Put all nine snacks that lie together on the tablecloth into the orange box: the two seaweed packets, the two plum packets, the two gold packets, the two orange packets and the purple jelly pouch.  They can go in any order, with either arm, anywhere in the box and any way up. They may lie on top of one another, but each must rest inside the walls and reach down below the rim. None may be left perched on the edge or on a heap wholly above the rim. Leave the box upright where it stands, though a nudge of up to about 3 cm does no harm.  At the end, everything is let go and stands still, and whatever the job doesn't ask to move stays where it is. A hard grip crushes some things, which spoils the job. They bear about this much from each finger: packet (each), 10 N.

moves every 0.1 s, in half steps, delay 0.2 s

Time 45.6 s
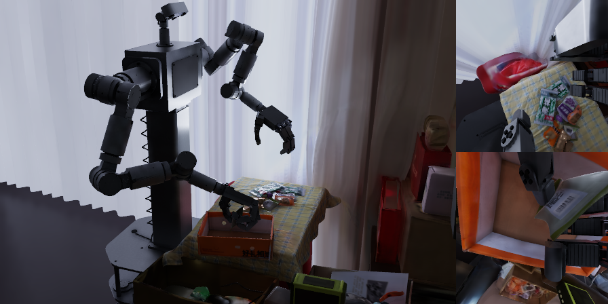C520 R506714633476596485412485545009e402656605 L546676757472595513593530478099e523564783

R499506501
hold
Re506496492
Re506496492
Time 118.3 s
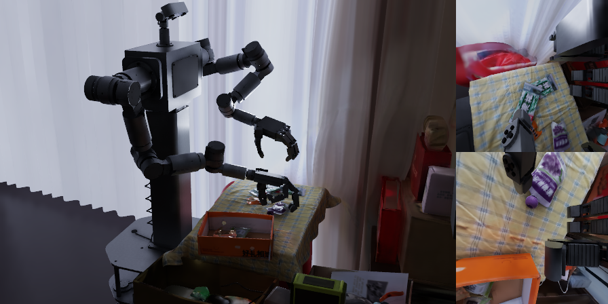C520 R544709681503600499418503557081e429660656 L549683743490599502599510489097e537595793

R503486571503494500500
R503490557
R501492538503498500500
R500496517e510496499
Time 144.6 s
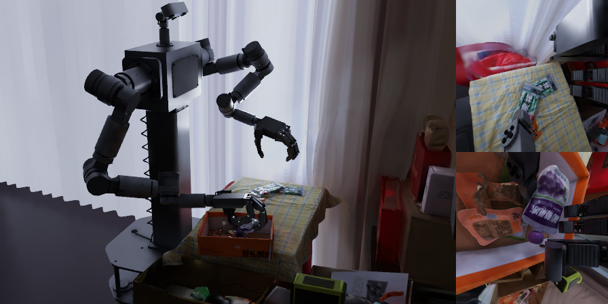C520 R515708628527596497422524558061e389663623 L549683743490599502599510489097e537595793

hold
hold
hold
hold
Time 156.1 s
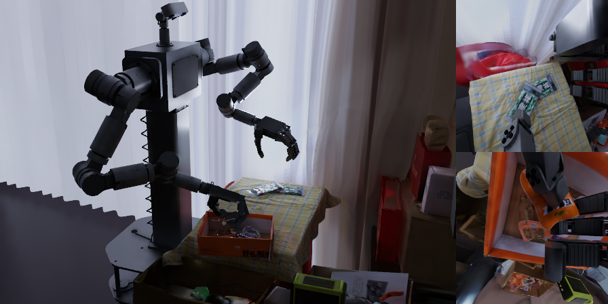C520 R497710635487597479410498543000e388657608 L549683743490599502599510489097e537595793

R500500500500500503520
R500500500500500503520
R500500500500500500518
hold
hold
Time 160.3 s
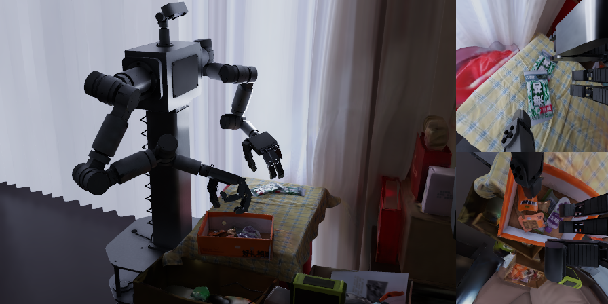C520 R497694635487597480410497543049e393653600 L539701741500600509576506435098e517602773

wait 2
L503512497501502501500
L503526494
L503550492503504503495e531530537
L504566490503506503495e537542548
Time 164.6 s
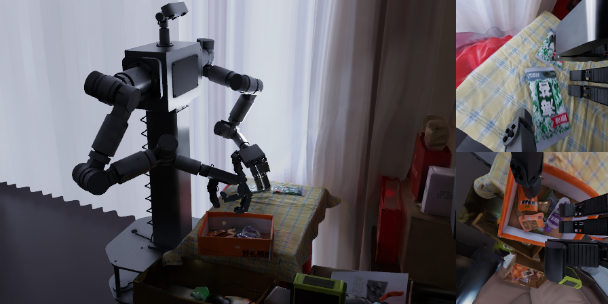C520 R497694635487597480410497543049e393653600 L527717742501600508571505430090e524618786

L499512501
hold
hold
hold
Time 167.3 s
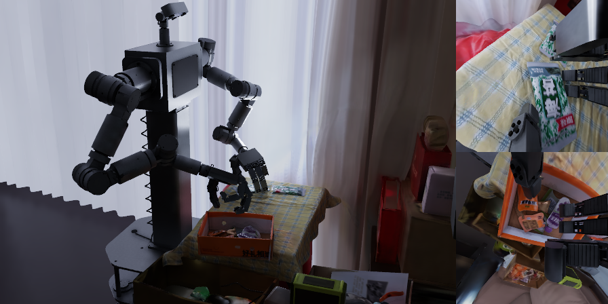C520 R497694635487597480410497543049e393653600 L525720743502600504571502430063e523625790

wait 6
L499498501
L499494501
L500494500
L500494500
hold
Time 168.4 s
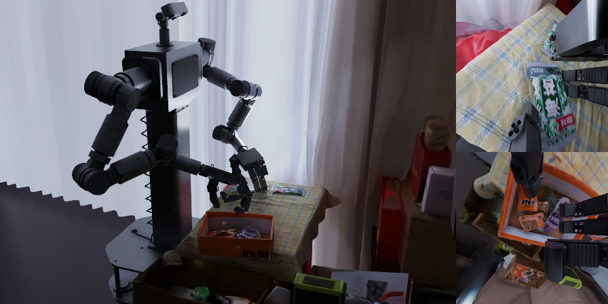C520 R497694635487597480410497543049e393653600 L525720743501600505571503430063e523624790

hold
hold
L500502500500498500505
L500502500500498500508
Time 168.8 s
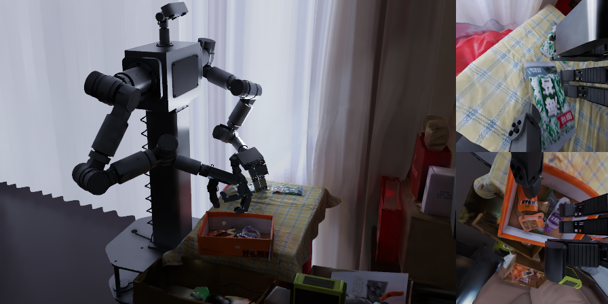C520 R497694635487597480410497543049e393653600 L525719743500600504571502430052e523624790

hold
hold
hold
L500496500501500501516
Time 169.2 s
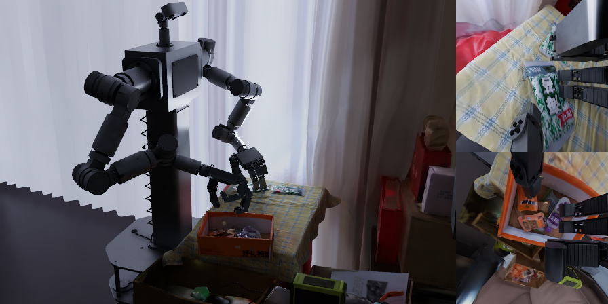C520 R497694635487597480410497543049e393653600 L525719743501600504571502430050e523624790

L500492500500500500516
L503490497501500499530
L503490494500500500523
L506494492503508500521
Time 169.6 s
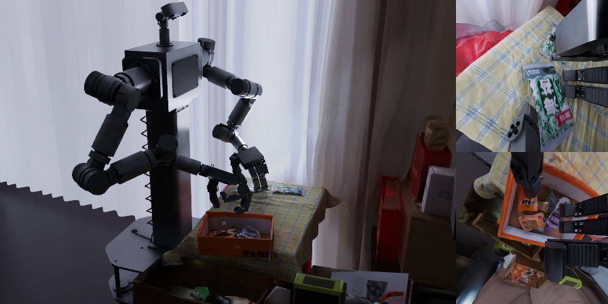C520 R497694635487597480410497543049e393653600 L525718744500600505572503430076e524622789

L507498493506516500512
L509498494506518500505
L507498496506518500500
L504498499503510500500
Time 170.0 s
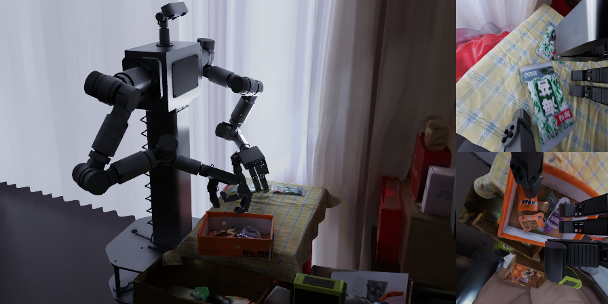C520 R497694635487597480410497543049e393653600 L526718742500600508565506424095e525619788

hold
hold
hold
L497506497503494500500
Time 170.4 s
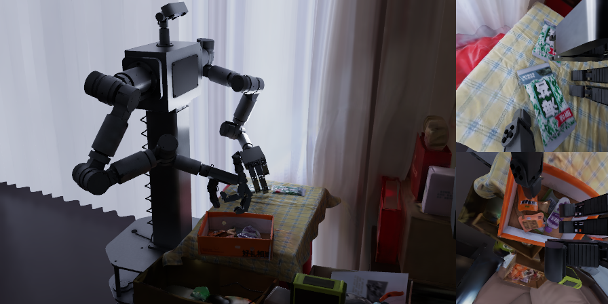C520 R497694635487597480410497543049e393653600 L526718742501600510562507422095e525617788

L494512497504488499500
L494512497503492500495
L496510499500498500495
L499506499499500499492
L497506500500500500495
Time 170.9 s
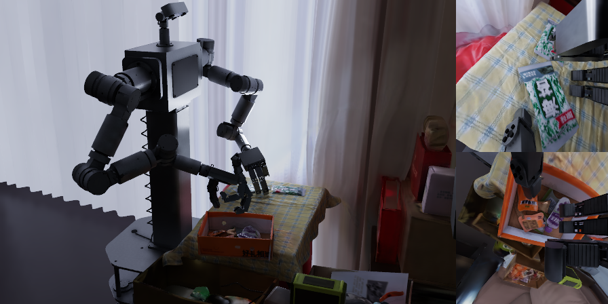C520 R497694635487597480410497543049e393653600 L526720741501599511566507425086e524618787

L497504500
hold
hold
hold
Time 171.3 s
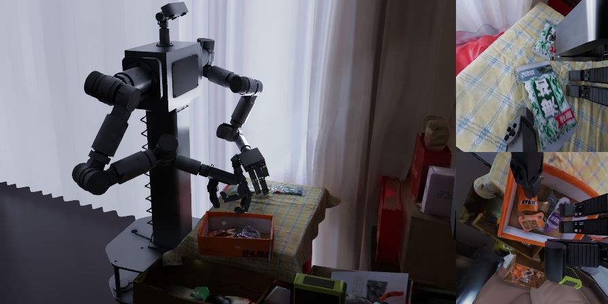C520 R497694635487597480410497543049e393653600 L526720741502599510566507425083e524619787

L497502503500500500495
L494504503500500500495
L494504503500500503494
L494506503500500503493
L494506503496500504500
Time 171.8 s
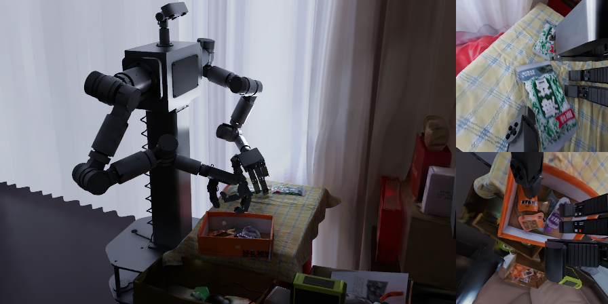C520 R497694635487597480410497543049e393653600 L526720741502599510566506425073e524620788

L494506506491500506500
L493504507490500507492
L494504506490500507495
L496504504494500503500
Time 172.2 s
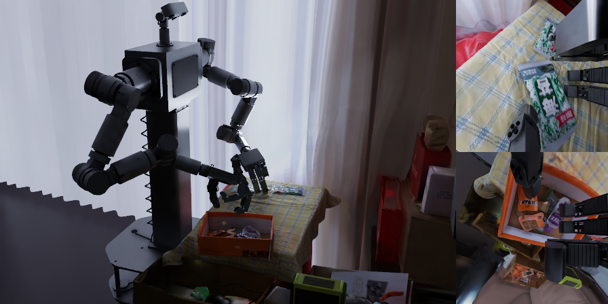C520 R497694635487597480410497543049e393653600 L525720741499600503565503424061e524623790

L497502503499500501505
hold
hold
L499502501500500500506
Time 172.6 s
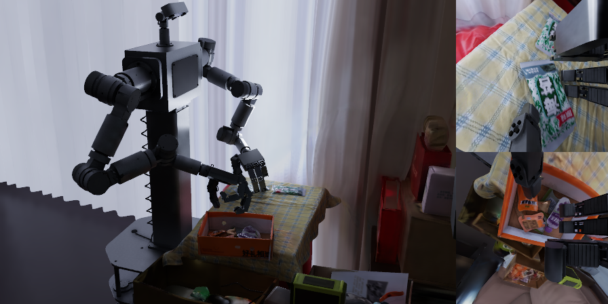C520 R497694635487597480410497543049e393653600 L525720741498600501565502424060e524625792

L499502501500500500505
L499502501501500501505
L497502500501500501506
L499502501500500500506
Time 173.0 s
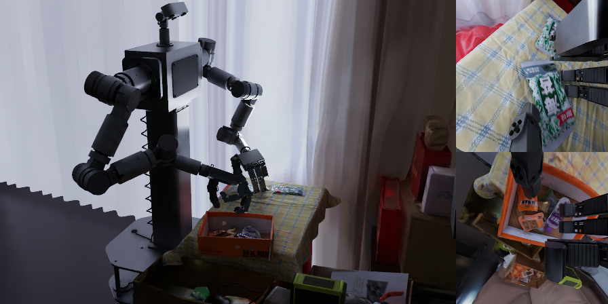C520 R497694635487597480410497543049e393653600 L525720741498600501565502424060e524625792

L499502501500500500506
L499502501501500501506
L499502501501500501505
L499502501500500500505
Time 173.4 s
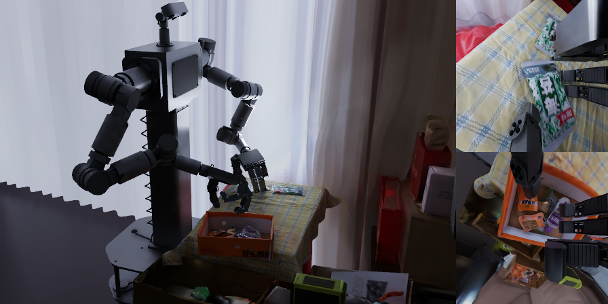C520 R497694635487597480410497543049e393653600 L525720741498600501565502424060e524625792

L499502501500500500505
L499502501501500501505
L499502501501500501505
L499502501500500500505
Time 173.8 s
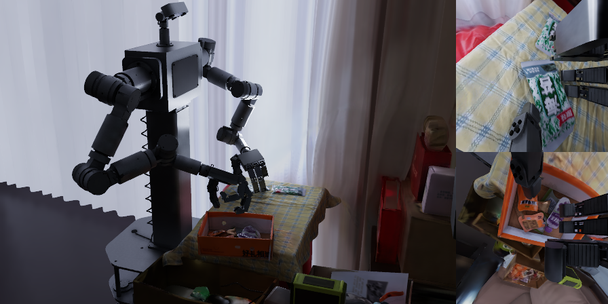C520 R497694635487597480410497543049e393653600 L525720741498600501565502424060e524625792

L499502501500500500505
L499502501501500501506
L499502501501500501506
L499502501500500500505
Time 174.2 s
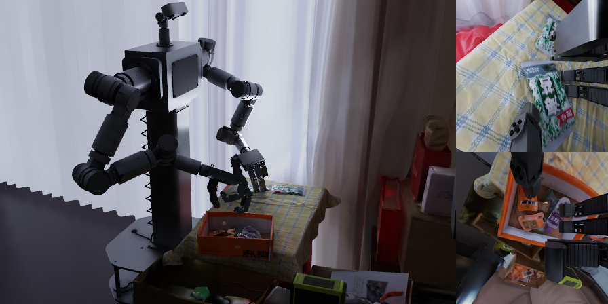C520 R497694635487597480410497543049e393653600 L525720741498600501565502424060e524625792

L499502501500500500505
L497502503501500501505
L499502501501500501505
L499502501501500501505
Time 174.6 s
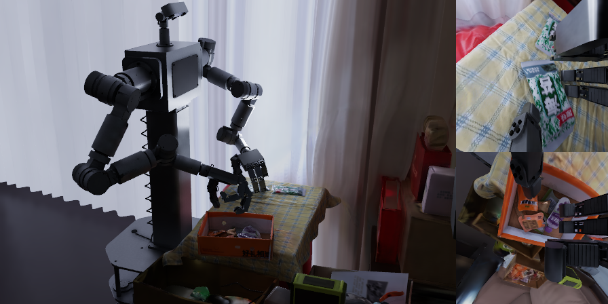C520 R497694635487597480410497543049e393653600 L525720742498600501565502424060e524625792

L499502501500500500505
L499502501500500500505
L497502500501500501506
L499502501501500501506
L499502501500500500505
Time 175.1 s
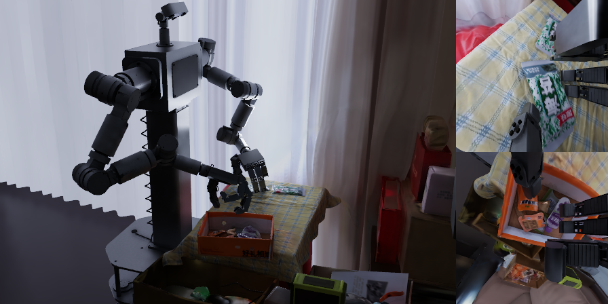C520 R497694635487597480410497543049e393653600 L525720741498600502565502424060e524625792

L499502501500500500505
L499502501501500501505
L499502501501500501505
L499502501500500500505
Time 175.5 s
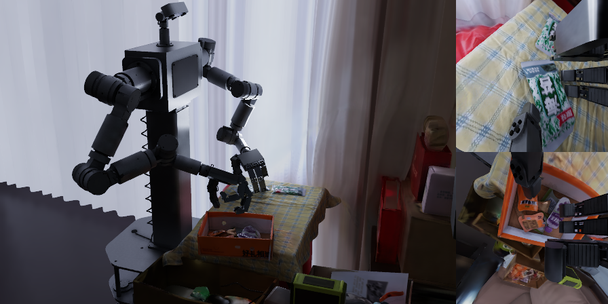C520 R497694635487597480410497543049e393653600 L525720741498600502565502424060e524625792

L499502501500500500505
L499502501501500501505
L499502501501500501505
L499502501500500500505
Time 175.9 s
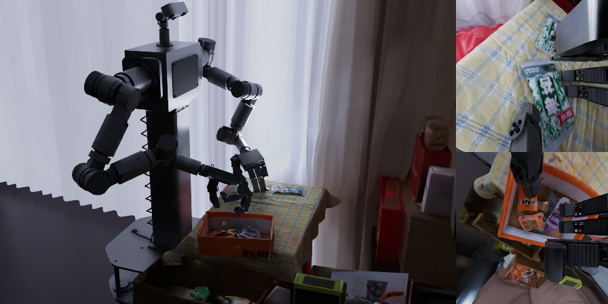C520 R497694635487597480410497543049e393653600 L525720741498600502565502424059e524625792

L499502501500500500505
hold
hold
hold
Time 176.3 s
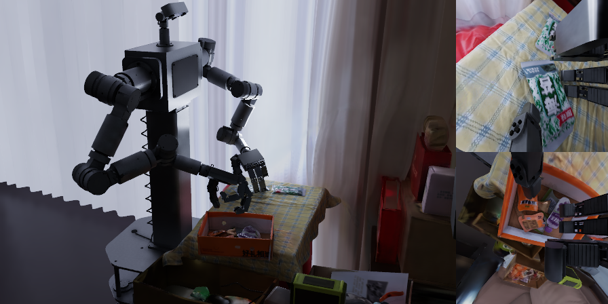C520 R497694635487597480410497543049e393653600 L525720742498600501565502424059e524624792

L499500501
L499496501
L499494501
L500494500
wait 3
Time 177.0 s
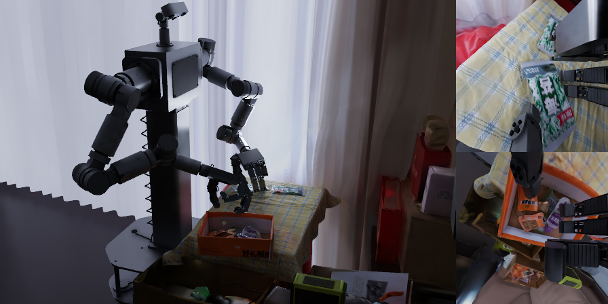C520 R497694635487597480410497543049e393653600 L525720742497600502565504424059e524624791

hold
L497498503504494499515
L496498504506488497515
L500498503508482500520
L504500501510478501516
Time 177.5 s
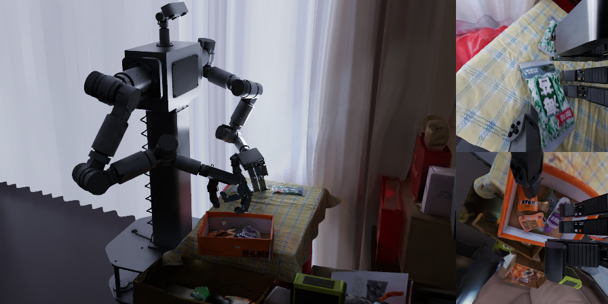C520 R497694635487597480410497543049e393653600 L524720743498600505570505429072e524623790

L503502500508484500507
L501504501507492501500
L497504503504498501496
L497506503
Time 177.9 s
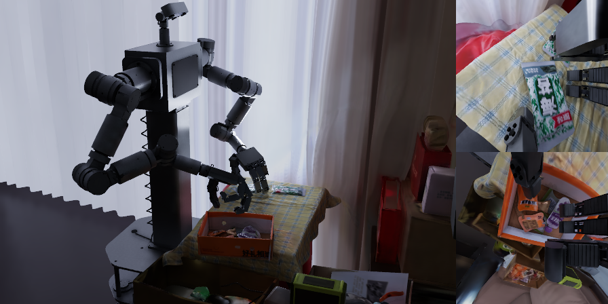C520 R497694635487597480410497543049e393653600 L524719742497600509576508436081e523621787

L496508504500500500492
L493508504
L494506506e501514513
L496502504
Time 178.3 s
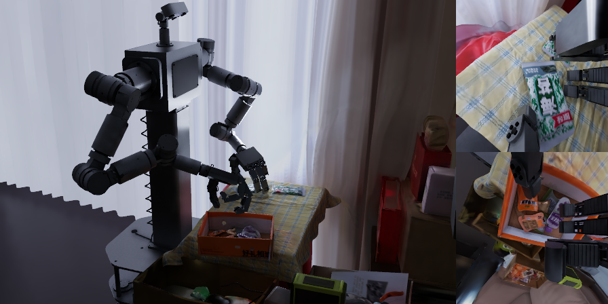C520 R497694635487597480410497543049e393653600 L524719742498600509576507436071e523621787

L497502503
L497502500
L499502501
L497504503
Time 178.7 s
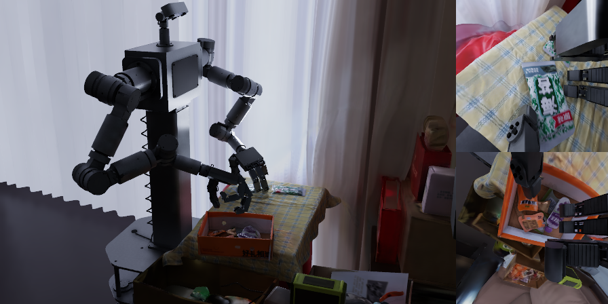C520 R497694635487597480410497543049e393653600 L524719743498600510576507436072e523623789

L497504503
L497502503
L496502501
hold
L499504501
L499504501
L497502503
L494504506496500499500
L493504507492500497500
L493506507492500497496
L493504504493500499500
L494502503494500500500
L496502504494500500500
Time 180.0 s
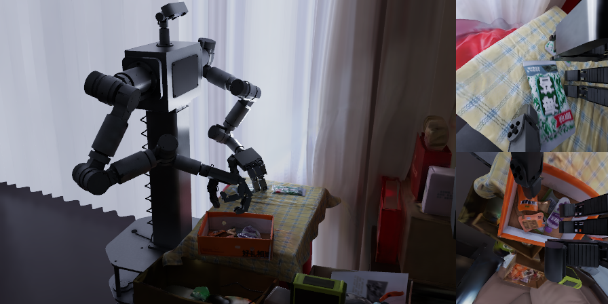C520 R497694635487597480410497543049e393653600 L523720744500600504576502436064e522626790

L497502503
hold
hold
hold
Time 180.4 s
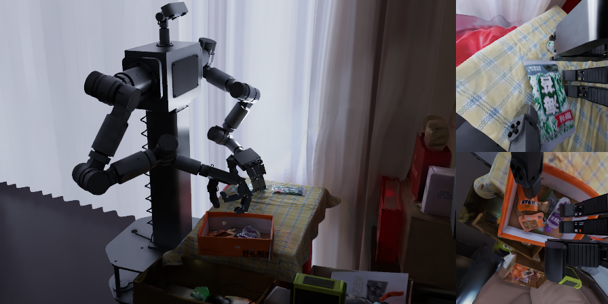C520 R497694635487597480410497543049e393653600 L522721744500600501576501435066e522628792

L500498500
L500492500
L500490500
L500488500
L500492500
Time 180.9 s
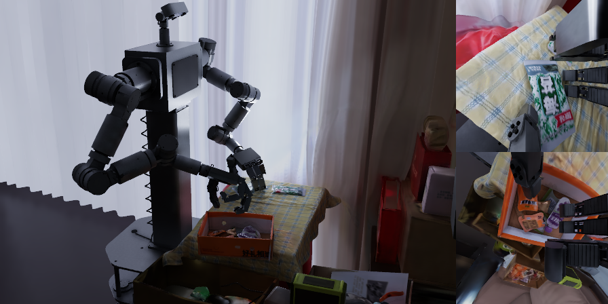C520 R497694635487597480410497543049e393653600 L522720745500600502576502435066e522628792

hold
hold
hold
L503492486499494501500
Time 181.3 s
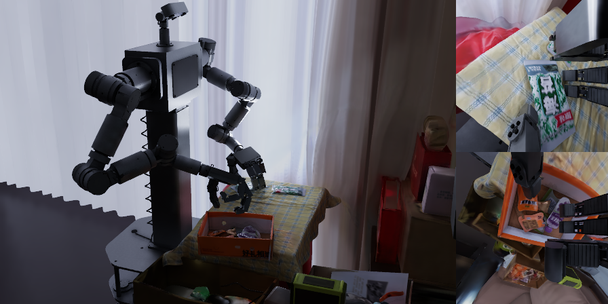C520 R497694635487597480410497543049e393653600 L522719745500600502576502436066e522627791

L504486470497486503500
L509480449496478501500
L512476435496472501500
L509482441496476504500
L506490455496482504500
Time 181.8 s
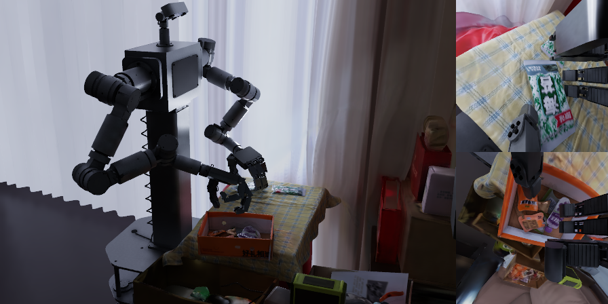C520 R497694635487597480410497543049e393653600 L524715735499600499585501448066e521626788

L507496462496478501500
L506498463496472501500
L506502449494462506500
L509504432491454506500e448550490
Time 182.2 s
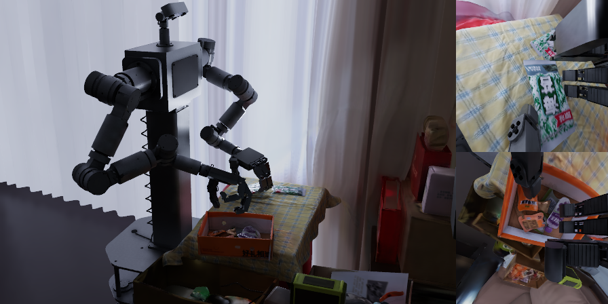C520 R497694635487597480410497543049e393653600 L526714725497600495594501467066e515629784

L506508435491458506500e438554491
L506510443493462507500
L503508460496470504500
L497508472496478504500
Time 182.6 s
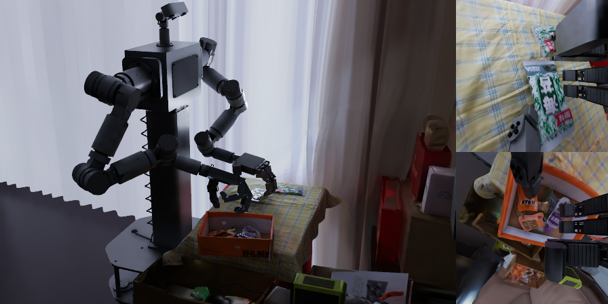C520 R497694635487597480410497543049e393653600 L529714713497599489600502493066e505636781

L499512479497486503500e453532504
L500514483499494501500e460532511
L499520490
L500524494
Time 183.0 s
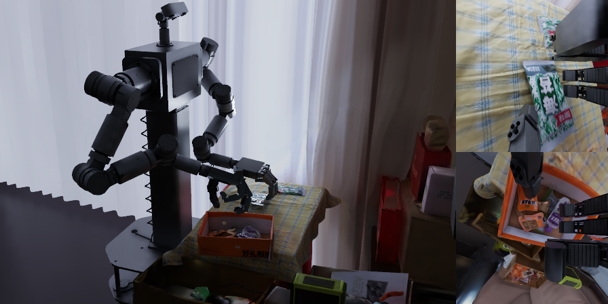C520 R497694635487597480410497543049e393653600 L528717708496599487600505505066e494642779

L499514499
L497504500
hold
hold
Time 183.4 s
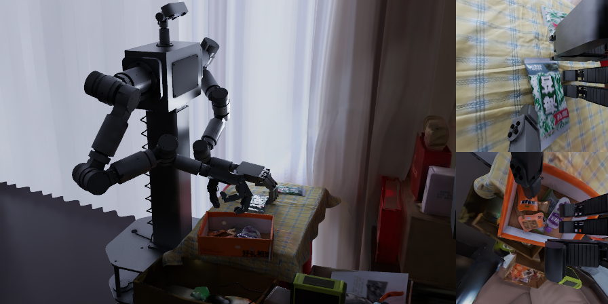C520 R497694635487597480410497543049e393653600 L529720707496599487600505505066e491644780

hold
hold
L500500500500500500509
L500500500500500500509
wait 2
